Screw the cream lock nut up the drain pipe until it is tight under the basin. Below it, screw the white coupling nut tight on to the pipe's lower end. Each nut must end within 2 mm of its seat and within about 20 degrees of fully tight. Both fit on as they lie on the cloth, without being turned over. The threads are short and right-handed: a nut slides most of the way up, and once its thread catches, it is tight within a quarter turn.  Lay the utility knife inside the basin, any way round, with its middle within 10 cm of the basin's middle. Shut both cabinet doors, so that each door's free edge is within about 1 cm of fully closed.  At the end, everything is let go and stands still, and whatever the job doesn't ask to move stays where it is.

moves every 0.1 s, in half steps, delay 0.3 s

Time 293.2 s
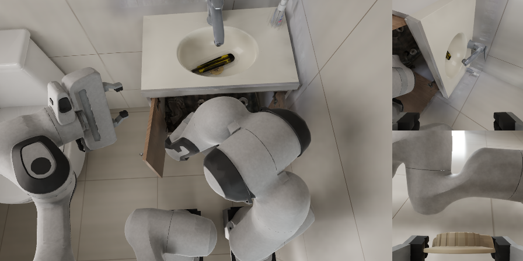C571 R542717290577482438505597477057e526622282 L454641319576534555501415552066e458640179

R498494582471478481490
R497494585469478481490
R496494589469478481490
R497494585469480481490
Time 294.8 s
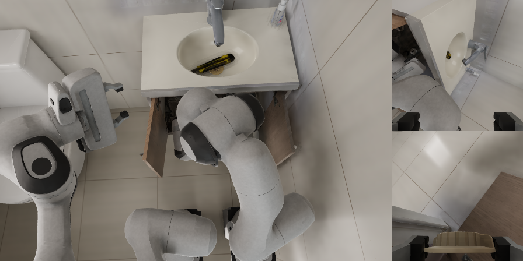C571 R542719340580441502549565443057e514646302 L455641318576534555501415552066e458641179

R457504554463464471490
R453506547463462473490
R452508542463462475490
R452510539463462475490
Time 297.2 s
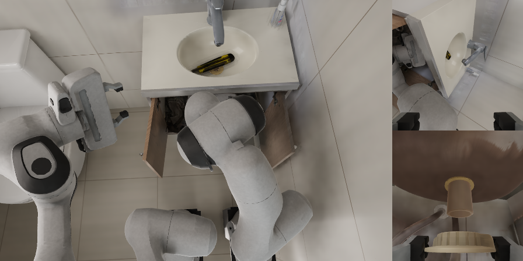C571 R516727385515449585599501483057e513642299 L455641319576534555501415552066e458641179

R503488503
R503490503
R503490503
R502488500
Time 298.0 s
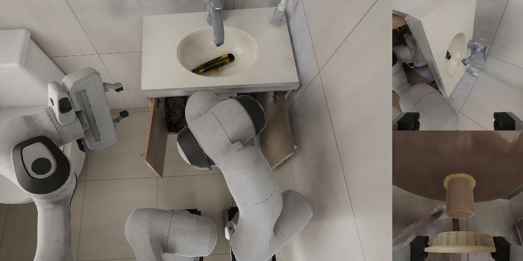C571 R516725388514450585599500484057e513641298 L455641319576534555501415552066e458641179

R503502495
R503502495
hold
hold
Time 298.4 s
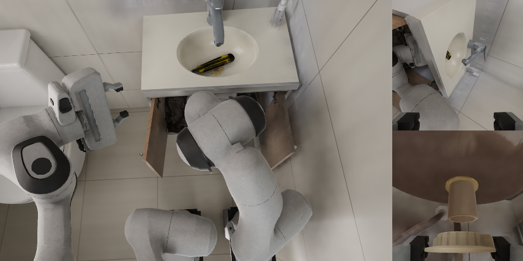C571 R516725387514450585599500484057e513641297 L455641319576534555501415552066e458641179

hold
hold
hold
hold
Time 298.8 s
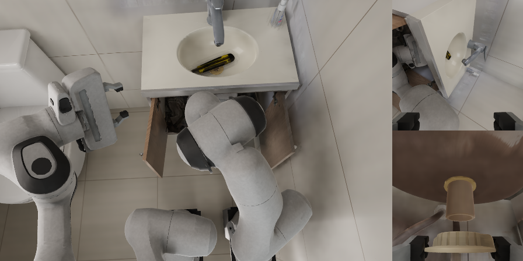C571 R516725387514450586599500484057e513640297 L455641319576534555501415552066e458641179

hold
R498496498494500501490
R499494494485500503490
R500490492479500503490
R499486487475500503490
R499482485474500505490
R502482484472500504490
R501482488481500502490
R502482492487500501490
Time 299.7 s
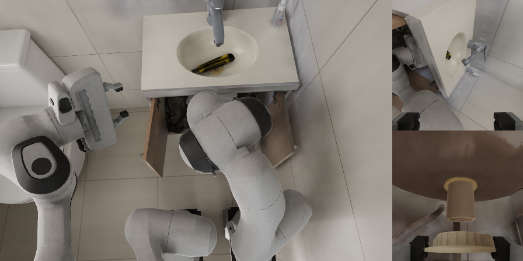C571 R516725386514458590599500484057e515636294 L455641319576534555501415552066e458641179

R503488497
R502496498
hold
hold
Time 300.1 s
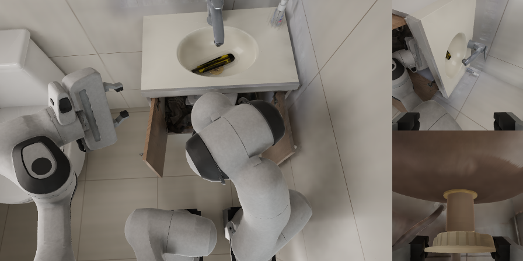C571 R516722385515467593599500484057e519629289 L455641319576534555501415552066e458641179

hold
R499502504
hold
hold
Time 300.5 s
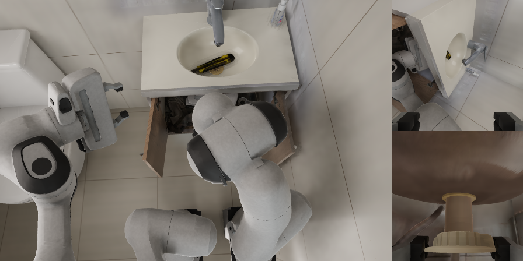C571 R516722384515468593599500484057e520628288 L455641319576534555501415552066e458641179

hold
hold
R501498506
R500496508
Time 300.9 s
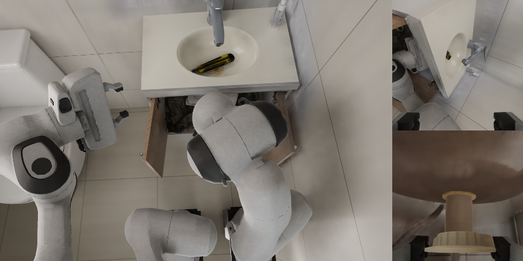C571 R516722384515468594599500484057e520628288 L455641319576534555501415552066e458641179

R500496510
R499498512
R501500515
R500500516
R500500516
R500500516
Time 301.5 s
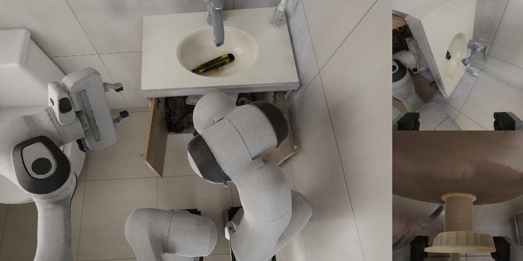C571 R516721385515468594599499484057e520628288 L455641319576534555501415552066e458641179

R501502513502500500490
R502502511504500499490
R500502508508500500490
R500500510513500499490
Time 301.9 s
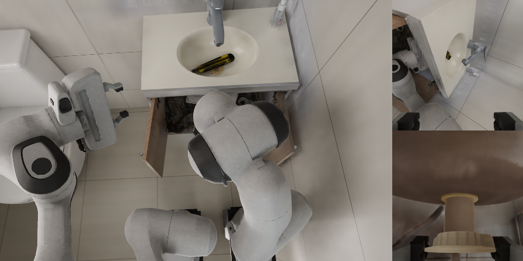C571 R516721386515468594599500484057e520628288 L455641319576534555501415552066e458641179

R500498508517500498490
R501498506521500497490
R499502506517500498490
R499506506515500499490
R499506506510500500490
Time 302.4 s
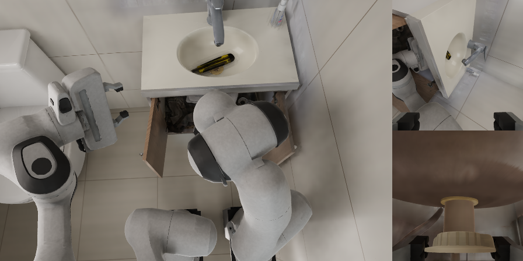C571 R516719386514465593599499484057e520629289 L455641319576534555501415552066e458641179

R499506506510500502490
R499506506508500502490
R499508506507500504490
R499508506
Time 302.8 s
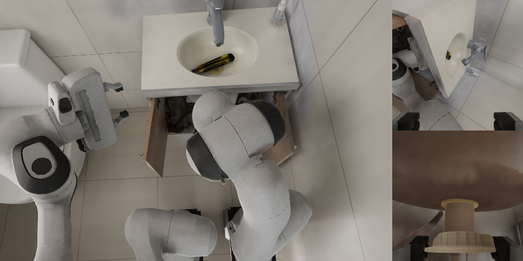C571 R516719387514462591599498484057e519630290 L455641319576534555501415552066e458641179

R499508506
R501506506
R501504504
R500500502506502499490
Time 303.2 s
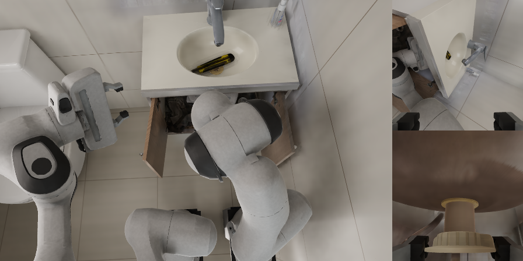C571 R516719387513459590599499485057e518631291 L455641319576534555501415552066e458641179

R500494500511500498490
R500488500513500499490
R500482500513500499490
R500478500508502500490
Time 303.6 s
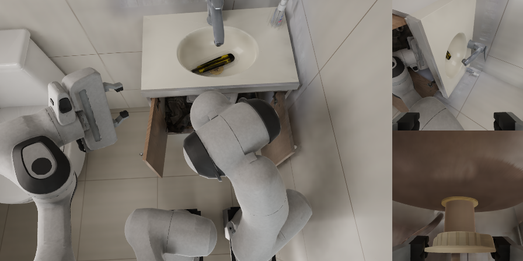C571 R516720387514458590599499484057e517632291 L455641319576534555501415552066e458641179

R500472500506502499490
R500472500
R502468500
R502464500
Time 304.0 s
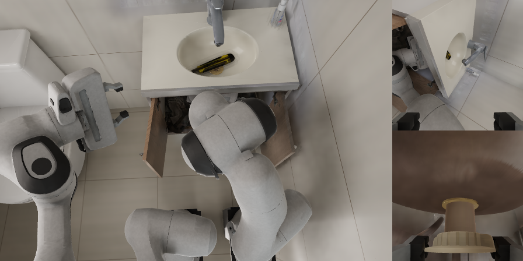C571 R516719387513454588599499485057e516634293 L455641319576534555501415552066e458641179

R502462500
R502456500
R502450500
R502450500
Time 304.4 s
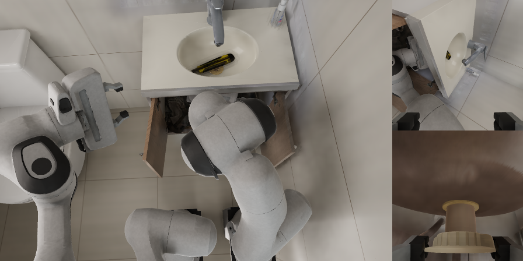C571 R516719387513453587599499485057e516634292 L455641319576534555501415552066e458641179

R502448498
R500500500
R500500500
hold
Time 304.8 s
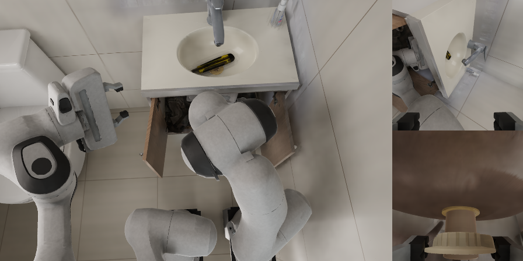C571 R516716387513452587599500485057e516633292 L455641319576534555501415552066e458641179

hold
hold
hold
R500496498
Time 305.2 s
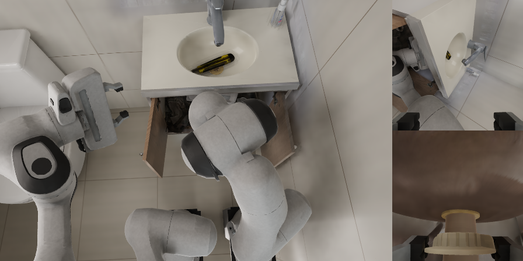C571 R516716387513452587599500485057e516633291 L455641319576534555501415552066e458641179

R503492497498500500490
R501486496
R501480496
R501478496
R501472496
R501466494
R501466494
R501460494
R501458494
R500500500500500500490
R500500500
hold
